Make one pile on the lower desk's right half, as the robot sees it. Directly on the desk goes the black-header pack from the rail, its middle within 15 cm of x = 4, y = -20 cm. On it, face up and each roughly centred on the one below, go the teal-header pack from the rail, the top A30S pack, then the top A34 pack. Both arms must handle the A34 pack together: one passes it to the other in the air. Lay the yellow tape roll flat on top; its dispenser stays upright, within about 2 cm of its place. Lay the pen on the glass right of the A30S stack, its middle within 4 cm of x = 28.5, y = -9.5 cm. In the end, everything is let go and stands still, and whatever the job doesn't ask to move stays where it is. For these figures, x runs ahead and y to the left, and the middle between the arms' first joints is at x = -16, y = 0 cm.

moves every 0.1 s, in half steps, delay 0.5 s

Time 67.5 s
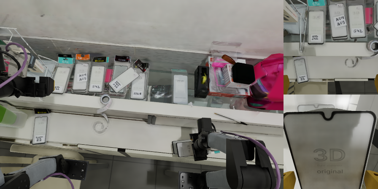C569 R570742274501600492508492401074 L408642321503588548600501491093

R490542526512502505500
R491530533512502505500
R491524533512502505500
R490520531510502506500
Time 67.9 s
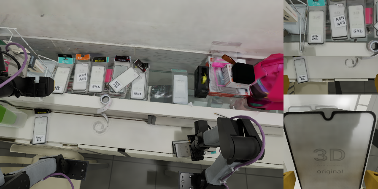C569 R570753274501600492508492401074 L408642321503588548600501491093

R492520530509502504500
R491518528507502505500
R490518526507502505500
R490516524506502506500
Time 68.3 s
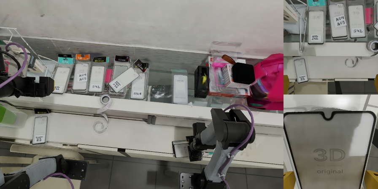C569 R570760273501600493508493401074 L408642321503588548600501491093

R489514522506502506500
R489508522506502506500
R489504522505502504500
R490502519503502505500
